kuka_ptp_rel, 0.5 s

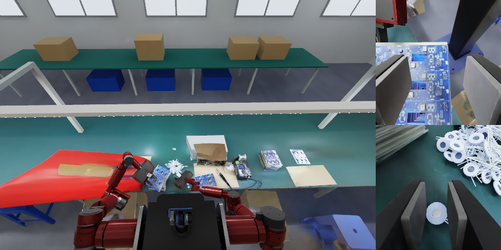R joints 140 -105 -5 49 24 -32 -135, 458 49 41, 47 52 -71, 74 -67 0, 17. L joints -121 -84 119 -97 -64 111 66, 367 223 196, -31 -54 -78, -87 49 1, 43. Camera -126 -19 1318, 69 -2 -73, -3 -100 1

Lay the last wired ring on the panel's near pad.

R: PTP_REL {A1 2.45, A2 12.87, A3 -0.28, A4 14.95, A5 5.67, A6 -5.51, A7 -9.72}
R: GRIP(15.3)
L: GRIP(43.2)
